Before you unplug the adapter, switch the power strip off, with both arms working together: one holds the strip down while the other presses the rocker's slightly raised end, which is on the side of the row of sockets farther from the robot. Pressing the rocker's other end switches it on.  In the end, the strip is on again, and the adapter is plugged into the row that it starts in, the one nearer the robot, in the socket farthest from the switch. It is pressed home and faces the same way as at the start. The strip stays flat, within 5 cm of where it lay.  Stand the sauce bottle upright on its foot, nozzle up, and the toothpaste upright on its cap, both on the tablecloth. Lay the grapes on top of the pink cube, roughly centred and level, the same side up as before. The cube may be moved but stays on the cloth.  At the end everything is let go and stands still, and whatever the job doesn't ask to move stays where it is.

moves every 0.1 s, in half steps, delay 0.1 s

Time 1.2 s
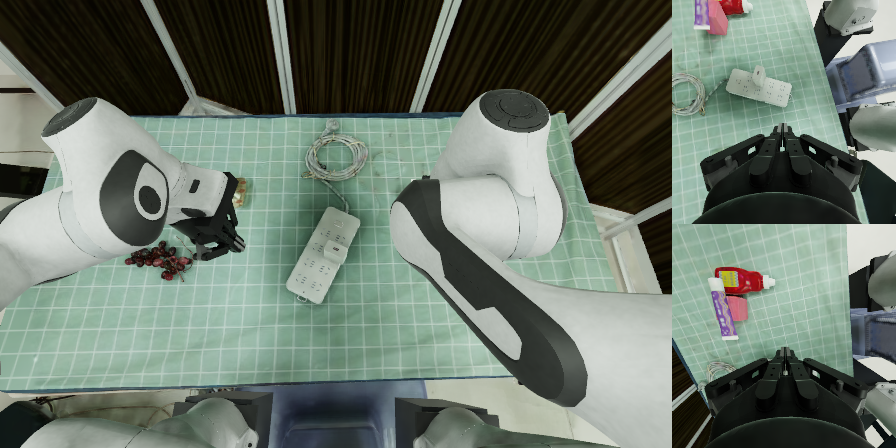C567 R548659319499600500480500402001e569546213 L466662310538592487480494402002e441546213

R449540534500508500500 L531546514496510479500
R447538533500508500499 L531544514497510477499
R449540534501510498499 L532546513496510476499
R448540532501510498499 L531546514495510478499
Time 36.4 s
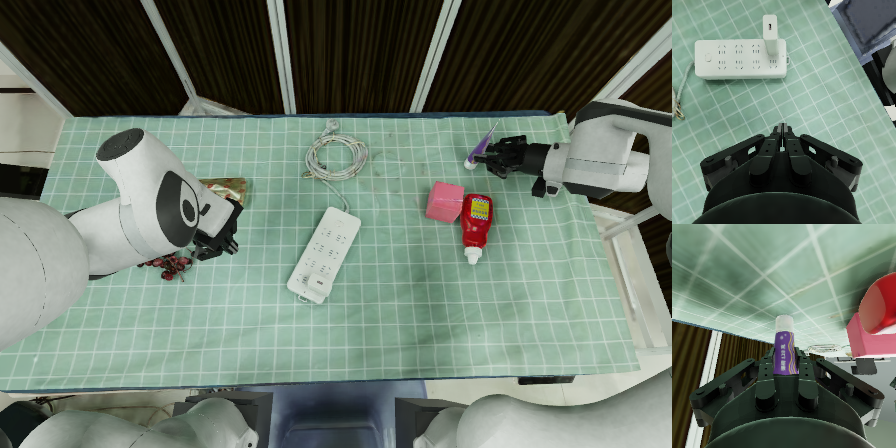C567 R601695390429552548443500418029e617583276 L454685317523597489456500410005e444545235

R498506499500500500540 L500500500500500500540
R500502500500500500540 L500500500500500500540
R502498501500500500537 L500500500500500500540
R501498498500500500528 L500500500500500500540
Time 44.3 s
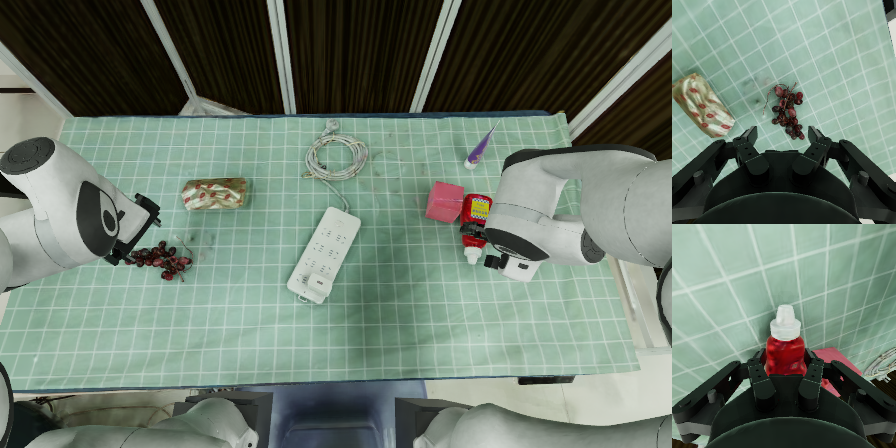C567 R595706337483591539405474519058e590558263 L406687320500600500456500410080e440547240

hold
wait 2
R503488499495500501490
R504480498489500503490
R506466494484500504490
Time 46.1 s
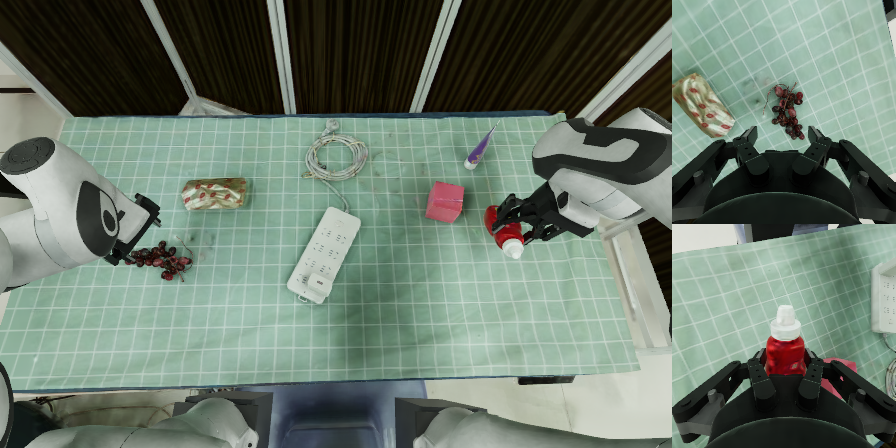C567 R606686327470591473409480535058e589554257 L406687320500600500456500410080e440547240

R531480484461500507490
R529478483463500508490
R533478485463500508490
R532476482461500507490
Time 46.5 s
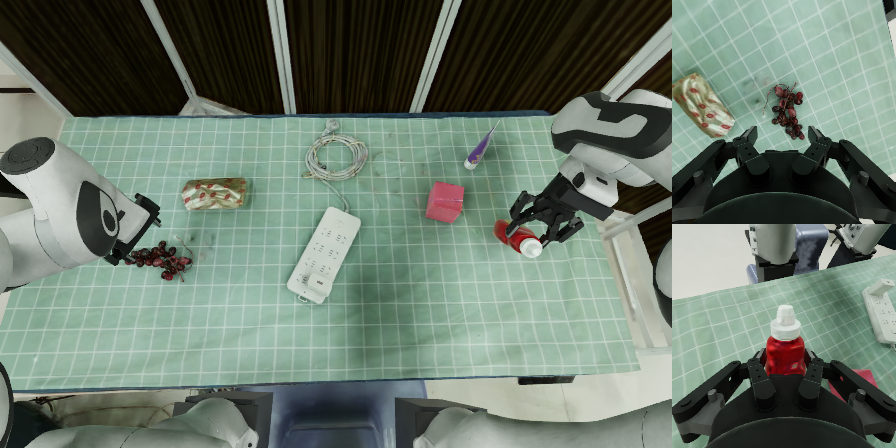C567 R612683322465579450409485540058e595562267 L406687320500600500456500410080e440547240

R531478484461500507490
R530480485463500508490
R528482484463500508490
R528484484460500508490
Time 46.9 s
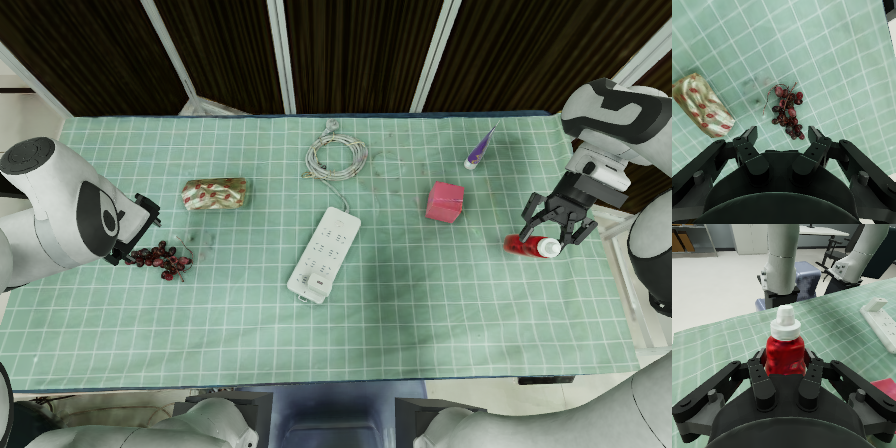C567 R618681318461560430410492543058e601574277 L406687320500600500456500410080e440547242

R525496490461500507490 L498530499500502500500
R523504493463500508490 L497560498500504500500
R514504497478500505490 L498556499
R509502501486500503490 L501544503
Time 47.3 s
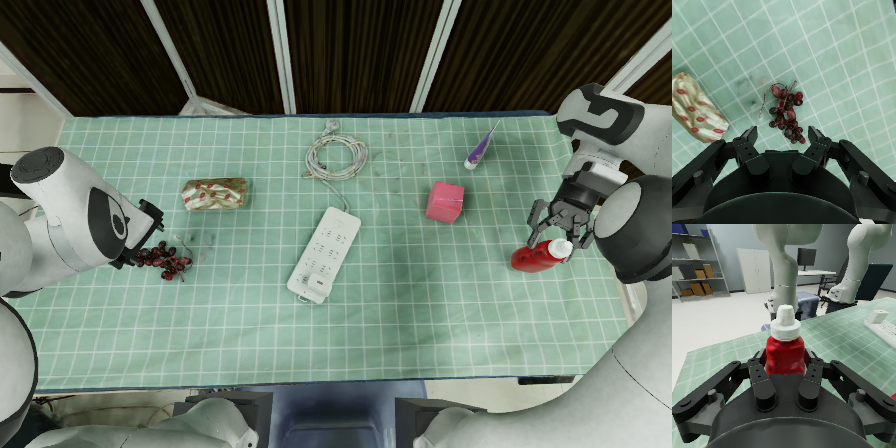C567 R622683315458539418410498544058e606588286 L405697320499600499454499411080e440549249

R504500500490500501490 L501530505501502498500
R503506499487500502490 L497542501
R503514499489500503490 L497540501
R503502499493500500490 L500518504
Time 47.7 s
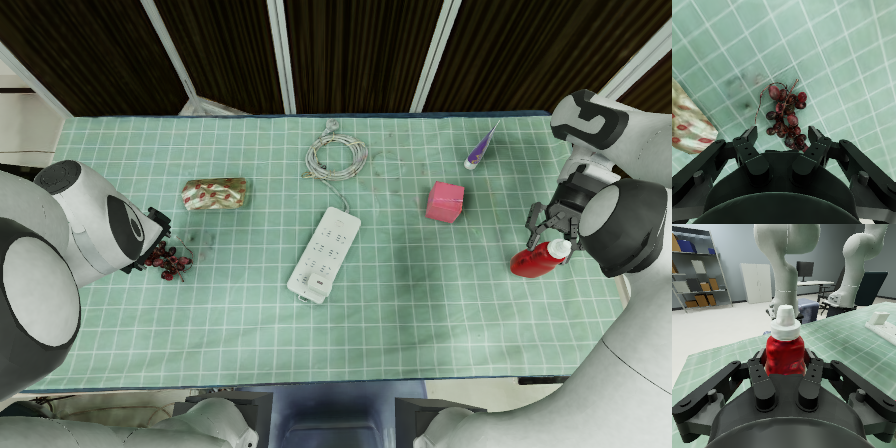C567 R623686315458532415410500544058e607595289 L405704320499600499453499412080e441552257

R503494502 L497512501
R502494501 L497514501
R500498500 L500520500
R500500500 L501518503
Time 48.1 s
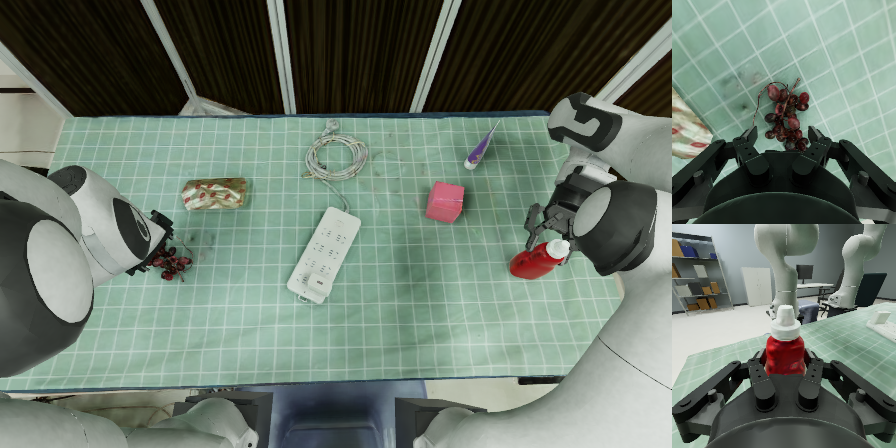C567 R623686315458531415410501544058e607597290 L405707320499600499453499412080e441553261

R500502500 L499514502
R500504500 L497514501
R500506500 L499512502
R502506501 L501506503
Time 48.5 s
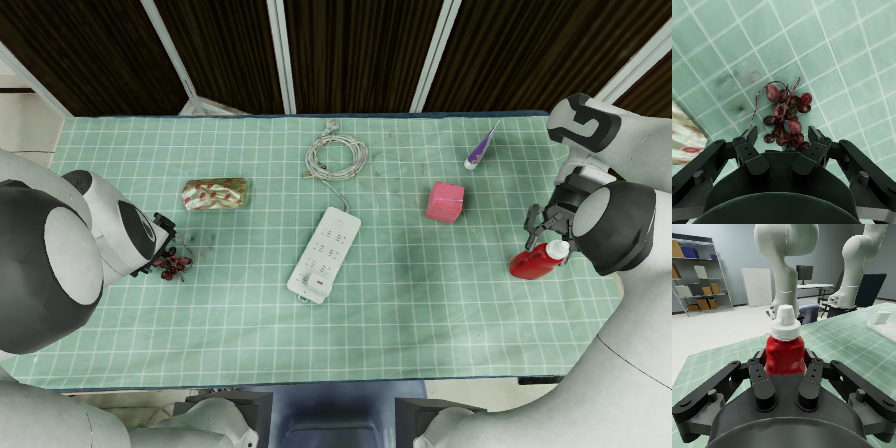C567 R623686315458531415410501544058e607597290 L405710320499600499453499412080e441555264

R502506501
R502506501
R502506501
R502506501
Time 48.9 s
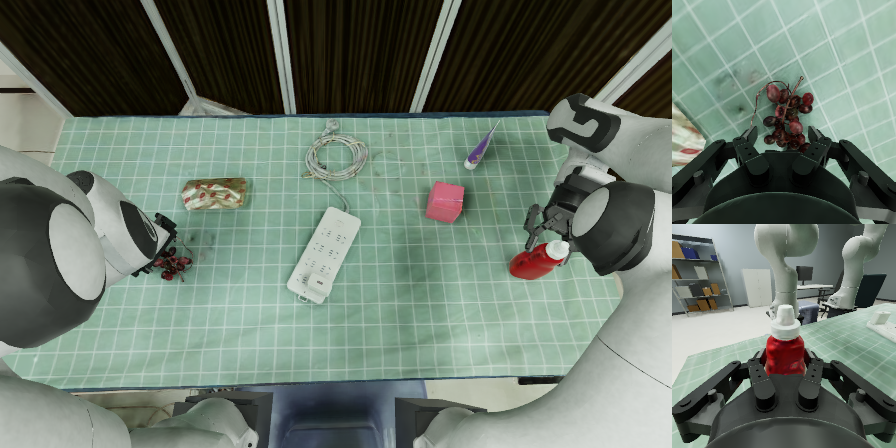C567 R623687315458531415410501544058e607598290 L405710320499600500453499412080e441555265

R502506501
R502506501
R502506501
R502506501503500499527 L500500500501502498460
R502506501503500499527 L500500500501502498460
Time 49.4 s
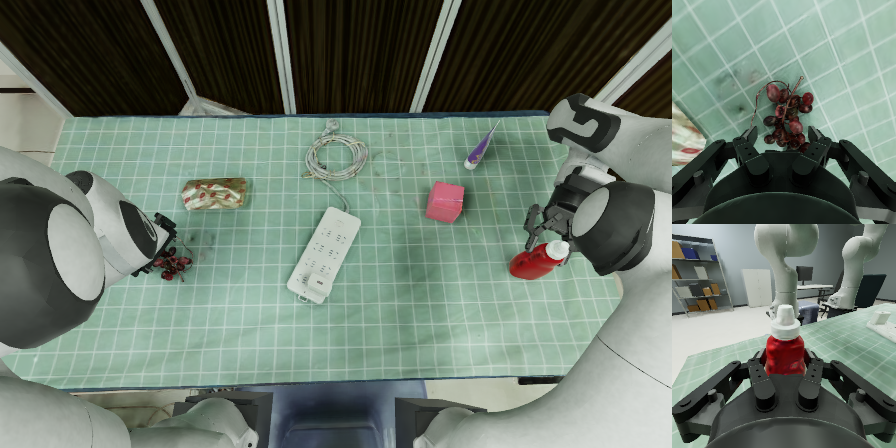C567 R623687315458531415410501544058e607598290 L405710320500600500453500412076e441555264

R502506501501500498527 L498500499500500500460
R500500500500500500520 L500500500500500500460
R500496500500500500511 L501502498500500500460
R501496503 L501504498500500500460
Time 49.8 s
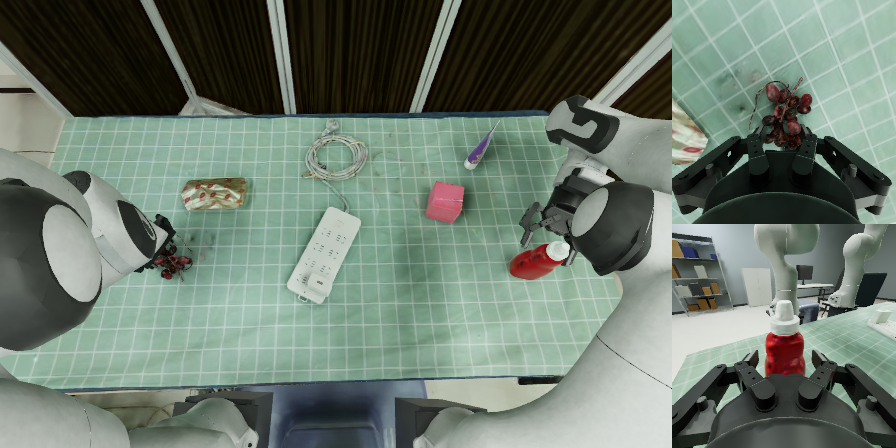C567 R623688315458531415410501544085e608598290 L405709320500600500453500412052e440555264

L501504498500500500460
L501504498500500500460
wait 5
R510490522503500499500 L503474499
R522480544504500498500 L505444499500498500490
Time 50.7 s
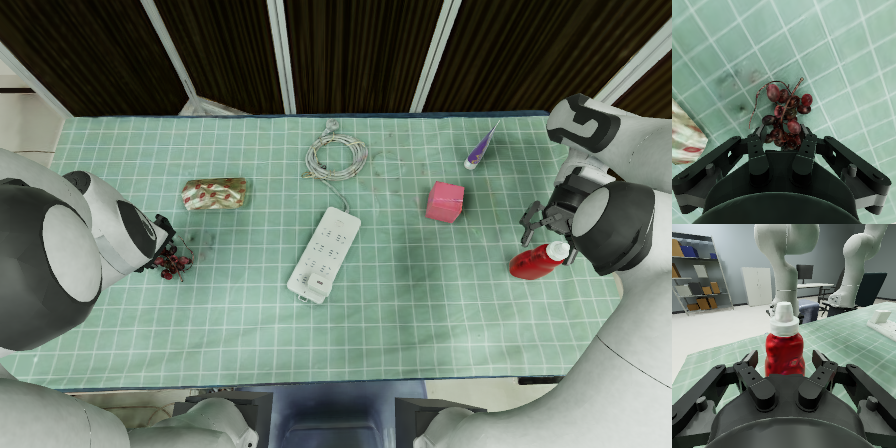C567 R624687316458532415410501544085e608599291 L405709320500600500453500412052e440554262

R519480538 L504448500
R524480533504500498500 L518452501500496500490
R530480535508500495500 L530460504499494502490
R543466552510500495500 L548440510499494502490
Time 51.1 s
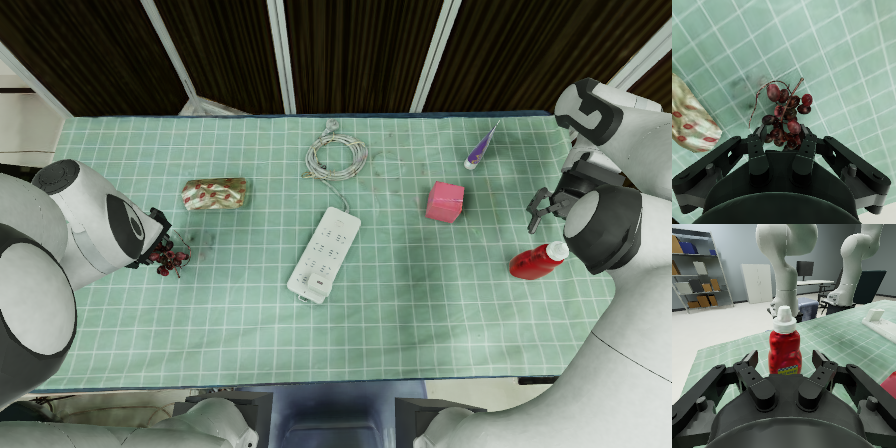C567 R629683324459537416410501544085e609604292 L409699321500600500456500410051e441550253

R527474533 L527454505
R546472514512500496500 L533454504500494500490
R571458503520500491500 L558442512500490500490
R575444504521500489500 L580434518500490500490
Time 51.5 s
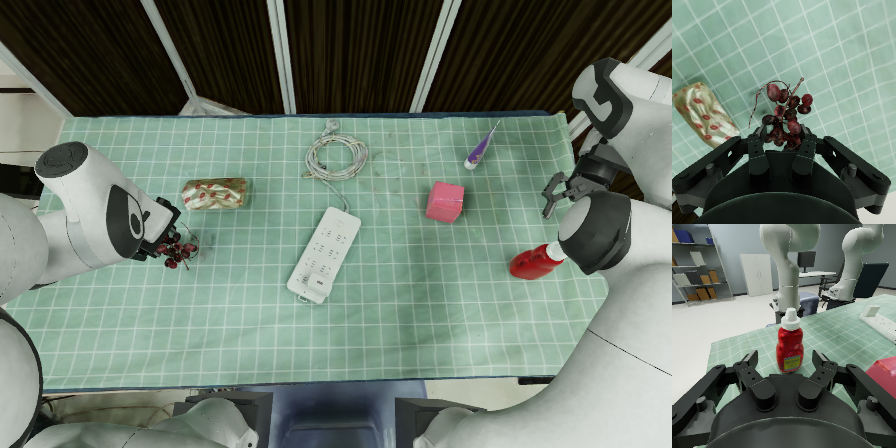C567 R639676329461546420410501544085e611606292 L418688323500600500460500408051e442547242

R551456501513500494500 L569450514500492500490
R532488501508498495500 L554474512499492502490
R520496503505498496500 L537482508
R512490500 L542480512500494500490
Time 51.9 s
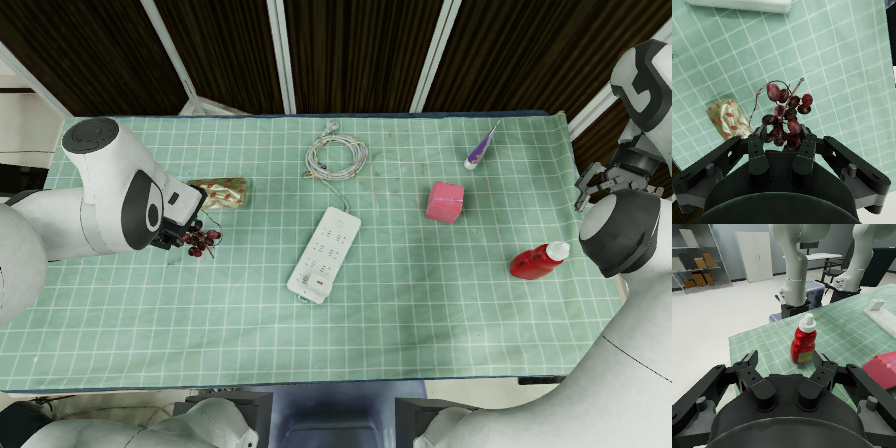C567 R647670330463554424411501545085e612601289 L432680326500600500465500407051e443545235

L549486511500492500490
L574484517500492500490
L549486511
L538490511501494498490
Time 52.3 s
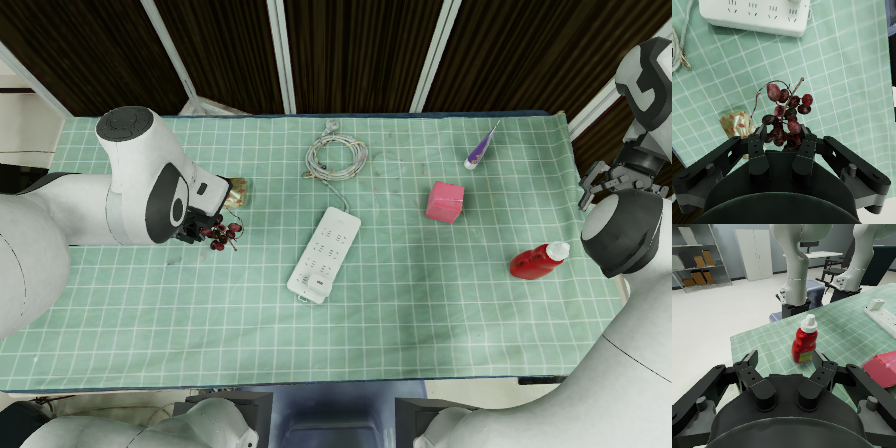C567 R647669330463554424410501544085e613601289 L443678328499600500469500405051e445545234

L547496512501492498490
L576496518500492500490
L552498515
L541498513500496500490
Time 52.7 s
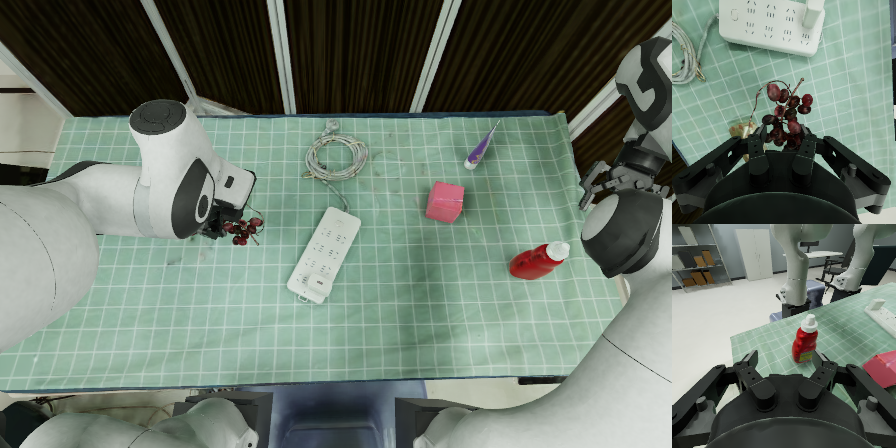C567 R647669330463554424410501544085e613601289 L454678330500600499473499404051e447545235

L547496515501492498490
L574498517502492501490
L550500514
L541500513500494500490
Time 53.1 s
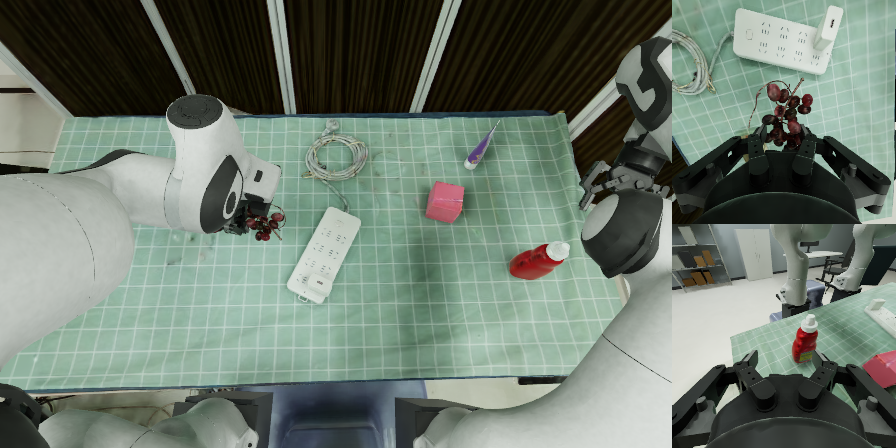C567 R647669330463554424410501544085e613601289 L465678333499600500477500403051e449546238

L547496515501492498490
L576498518500492500490
L551500512
L540498515500496500490
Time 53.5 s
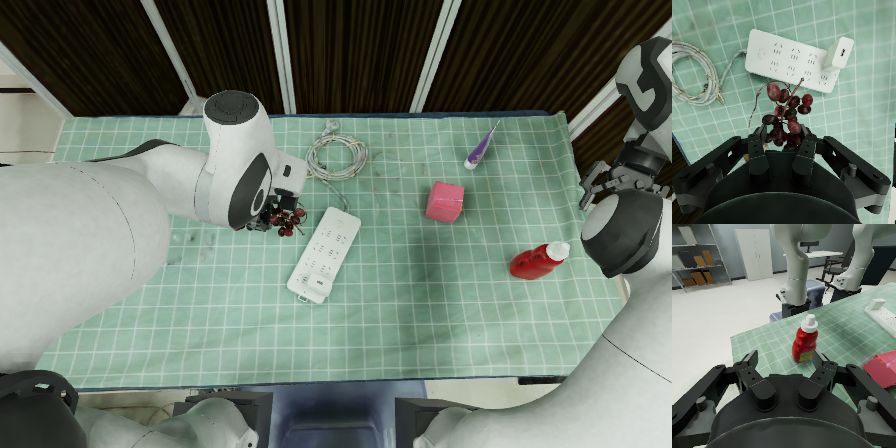C567 R647669330463554424410501544085e613601289 L477678335499600500482500402051e452547242

L546496516501494498490
L576498518500492500490
L553502513
L540498515500494500490
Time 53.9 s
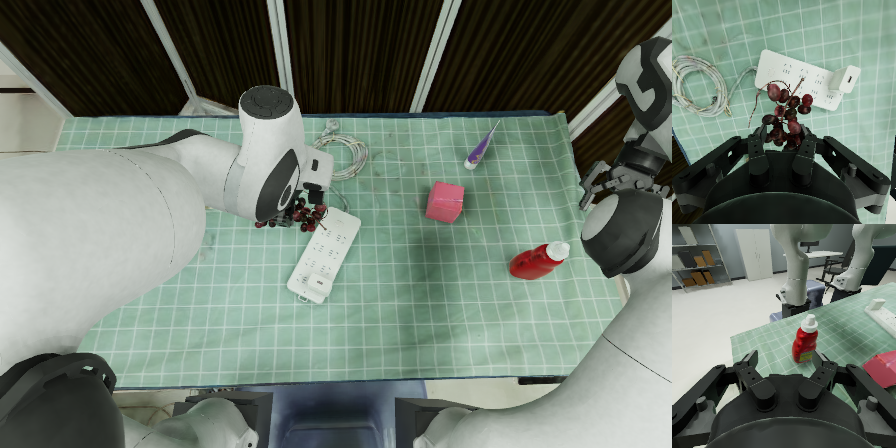C567 R647669330463554424410501544085e613601289 L488678337500600500486499401051e456548246

L546496516501492498490
L574498517500492500490
L554502512
L540498515500496500490
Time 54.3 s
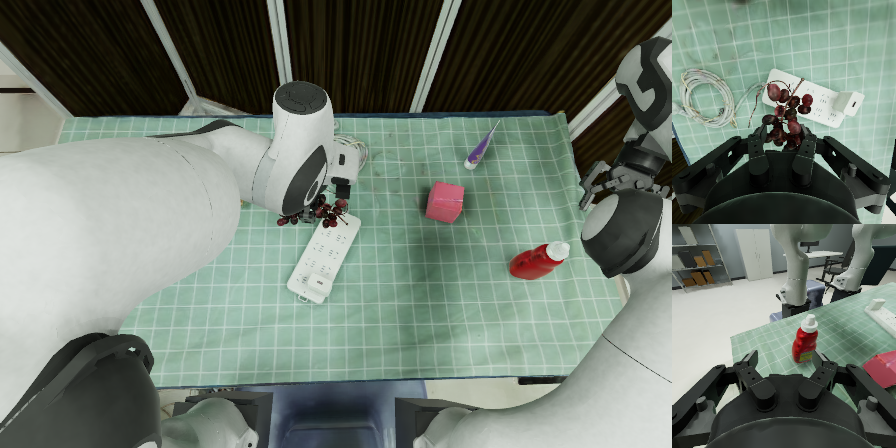C567 R647669330463554424410501544085e613601289 L499679340500600499491499400051e459549250

L546494516500492500490
L573496519500492500490
L553500513
L540500515502494501490
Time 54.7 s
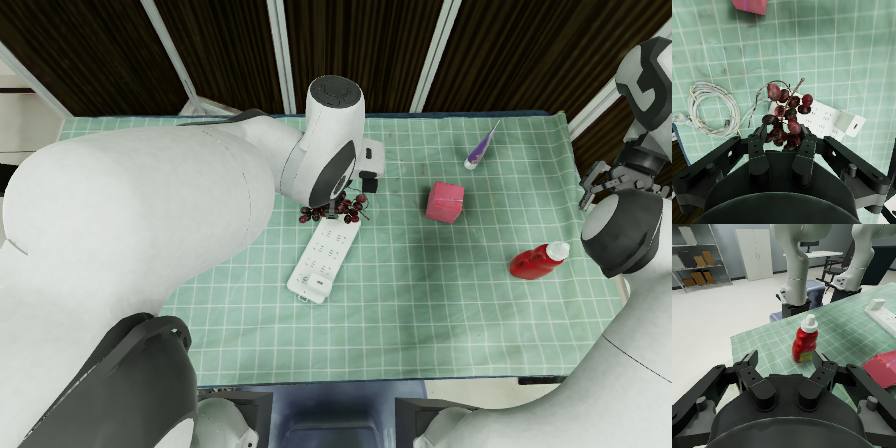C567 R647669330463554424410501544085e613601289 L511678342500600500495500400051e463552254

L546496516502492501490
L575496520500492500490
L551500512
L540498515500496500490
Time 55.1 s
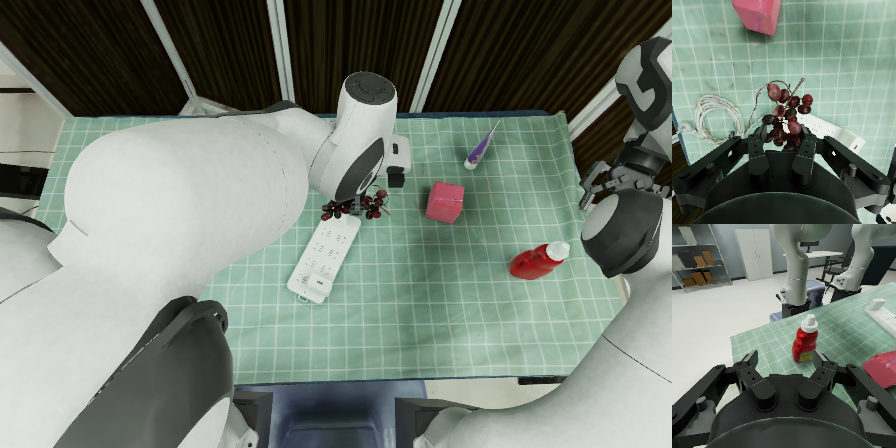C567 R647669330463554424410501544085e613601289 L521679345500600499500499400051e468554258

L548496517502494501490
L577496519502492501490
L551500512
L540498515500494500490
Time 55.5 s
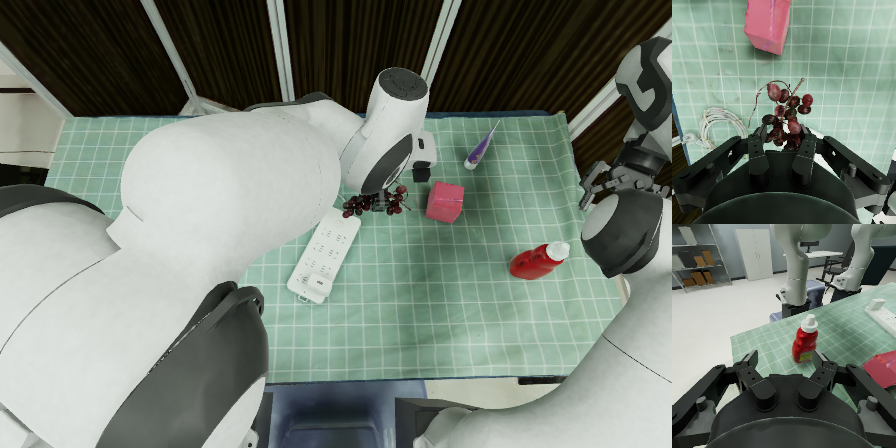C567 R647669330463554424410501544085e613601289 L533679347500600500504500400051e473558262

L545496518500492500490
L568496518500494500490
L551500512
L532496513500496500490
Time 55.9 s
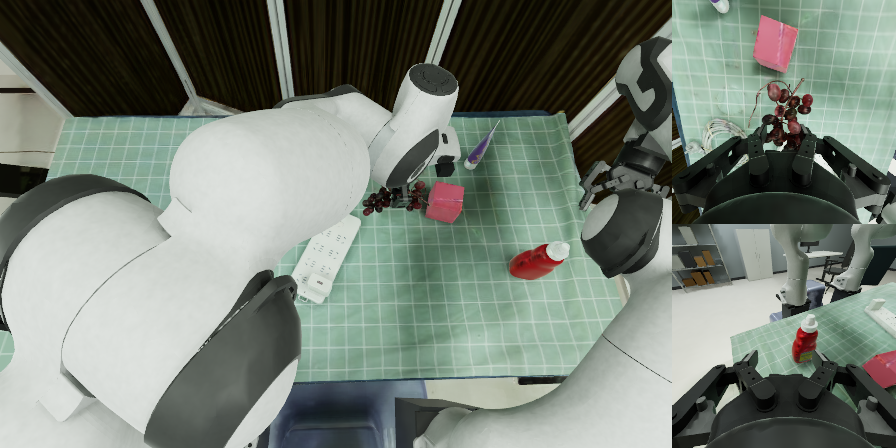C567 R647669330463554424410501544085e613601289 L543679349500600500508500400051e477562266

L525494513500494500490
L533496511
L531500507500496500490
L518498509
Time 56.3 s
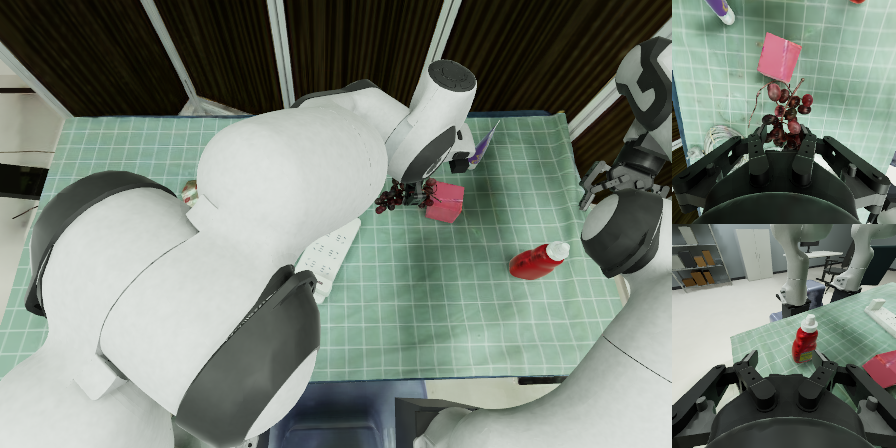C567 R647669330463554424410501544085e613601289 L549679351500600500511500401051e480564268

L514496508
L515496507
L516496505
L515498507500498500490
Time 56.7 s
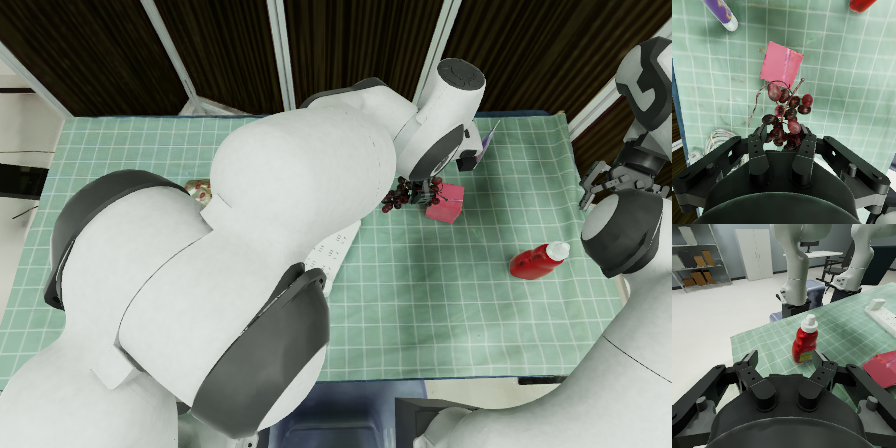C567 R647669330463554424410501544085e613601289 L552679351500600500511500401051e481566269

L514496508
L509496505
L503496502
hold
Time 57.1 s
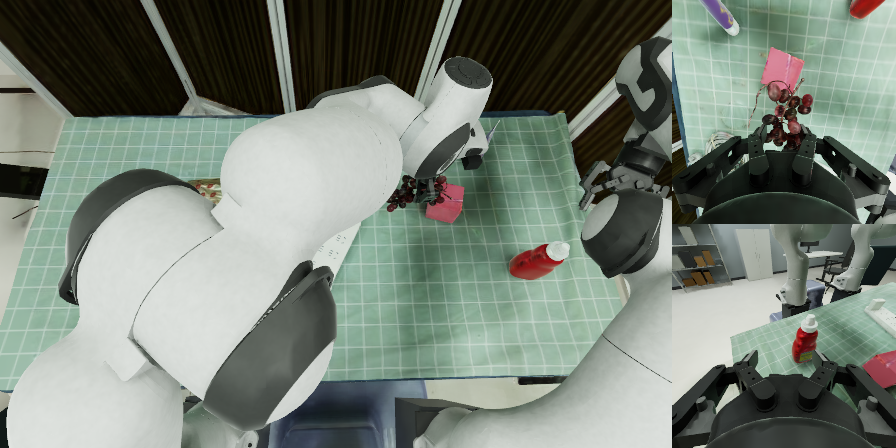C567 R647669330463554424410501544085e613601289 L554679352500600500512500401051e482567269

L499496502
L499496502
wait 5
L523504505
L547506508
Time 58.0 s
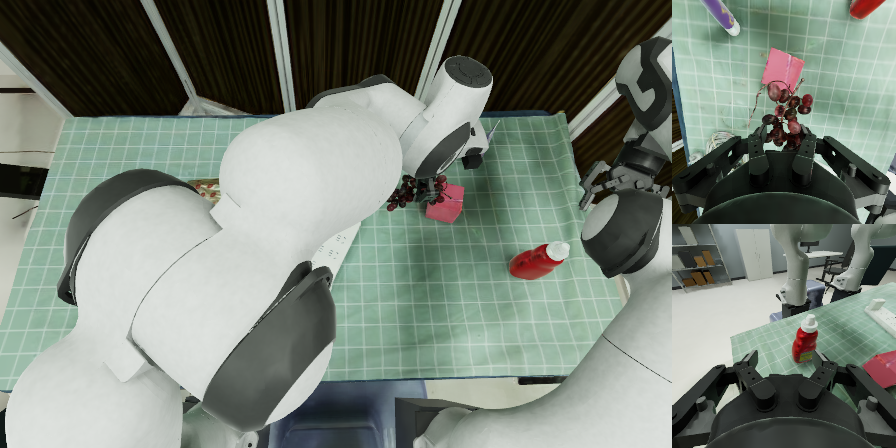C567 R647669330463554424410501544085e613601289 L554678352500600500512500401051e484568270

L571510510
L574512512
L564508513
L562514514
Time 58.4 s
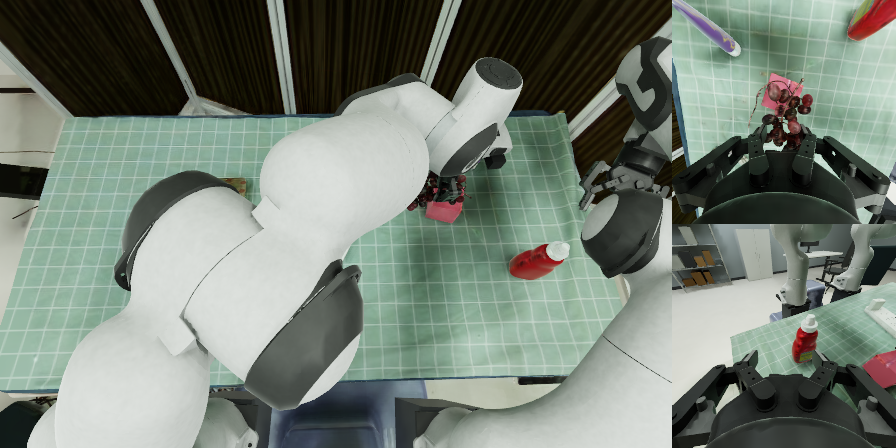C567 R647669330463554424410501544085e613601289 L568680354500600500512500401051e490576273

L557518511
L553520509
L531510507
L513514506
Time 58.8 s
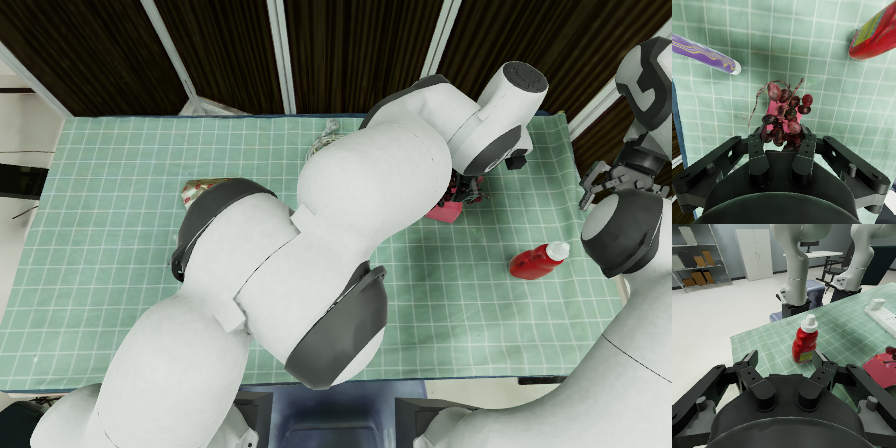C567 R647669330463554424410501544085e613601289 L578684356500600500512500401050e495583276

L503522502
L504530500
L508524502
L506516501
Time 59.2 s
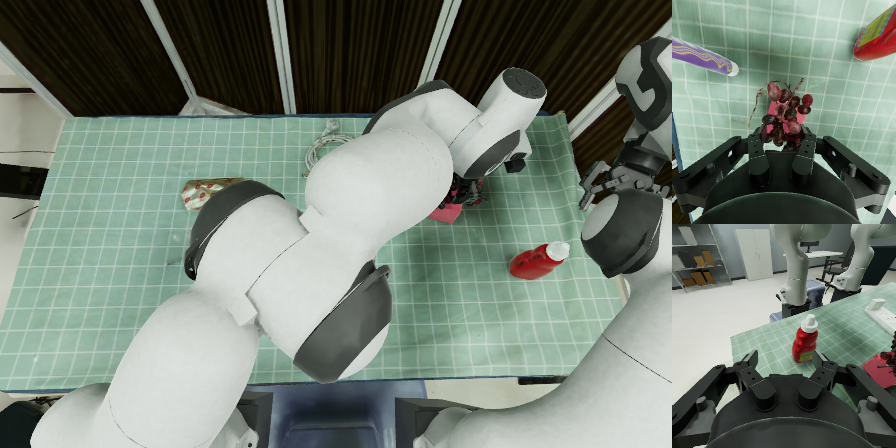C567 R647669330463554424410501544085e613601289 L578688356500600499512499401050e497586277

L505510503
L503512502
L503514502
L502516501
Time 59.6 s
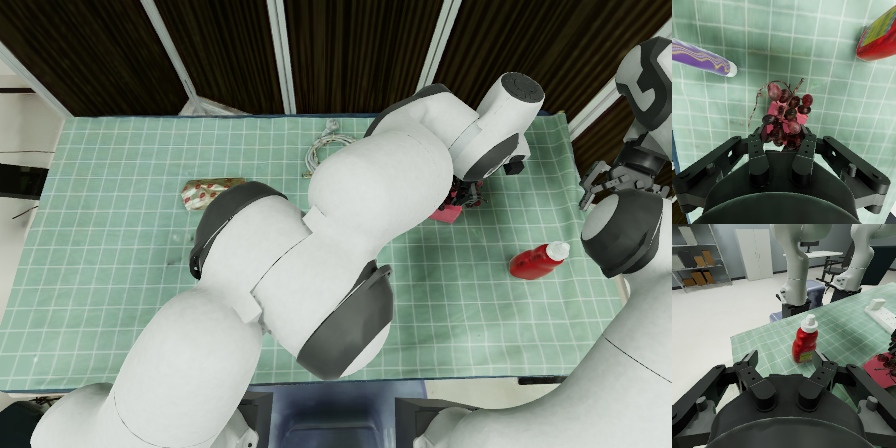C567 R647669330463554424410501544085e613601289 L579690356500600499512499401050e497587278

L502516501
L502508501
hold
hold
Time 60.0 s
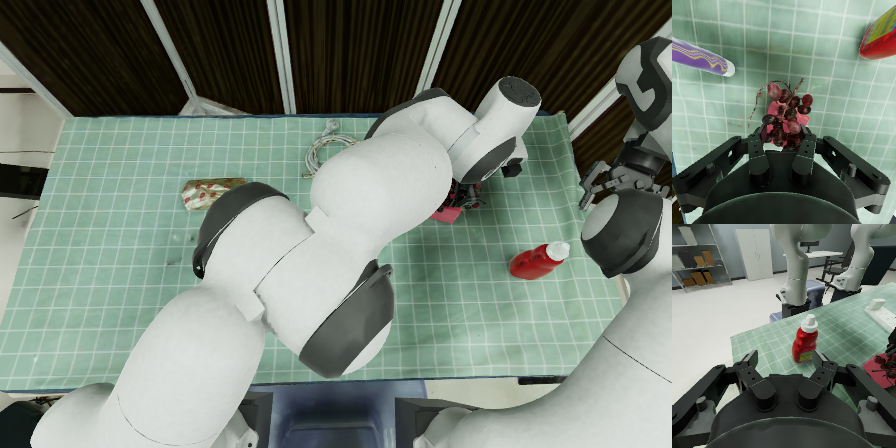C567 R647669330463554424410501544085e613601289 L579692356500600499512499401050e497588278

hold
L502500501502498501535
L502500501502498501535
L500500500500500500535
L500500500500500500527
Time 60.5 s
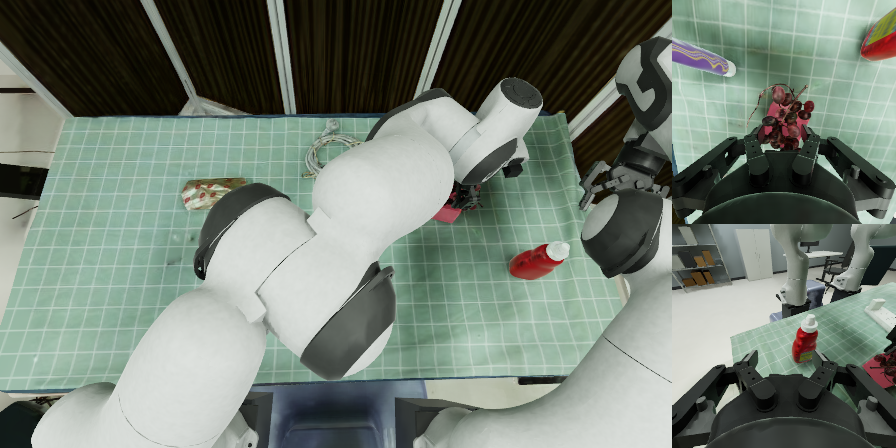C567 R647669330463554424410501544085e613601289 L579692356500600500513500401067e498588278

L500502500500500500518
L501502498500500500510
hold
hold
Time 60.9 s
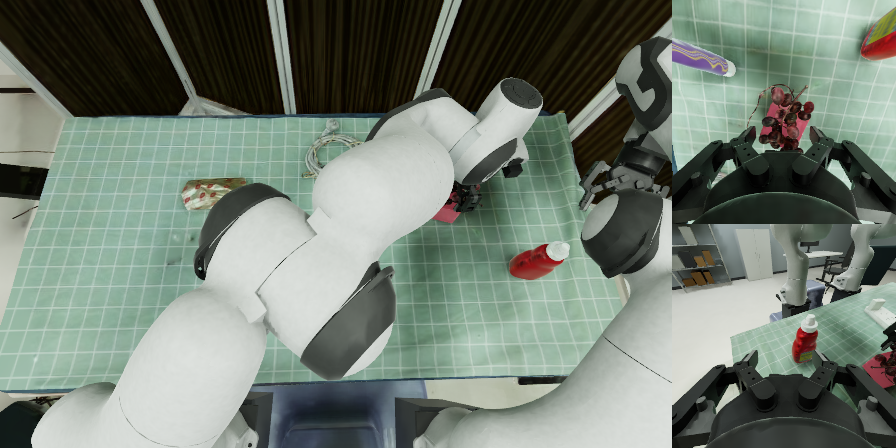C567 R647669330463554424410501544085e613601289 L579692356500600500513500401085e497587277

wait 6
L500472500
L500444500
L488410488
L477402477
L469422470
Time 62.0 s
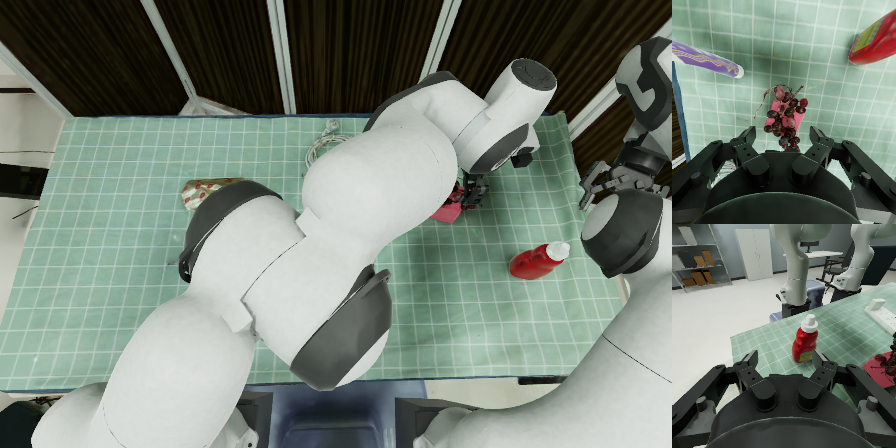C567 R647669330463554424410501544085e613601289 L577677355500600501513501401085e495581274

L469442470
L484476481
L495494492
L503504499
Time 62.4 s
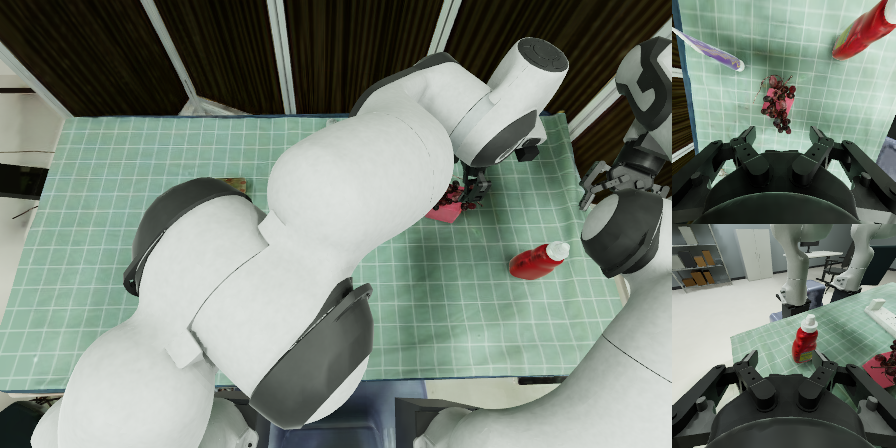C567 R647669330463554424410501544085e613601289 L573669351499600500513501401085e490573270

hold
hold
hold
hold
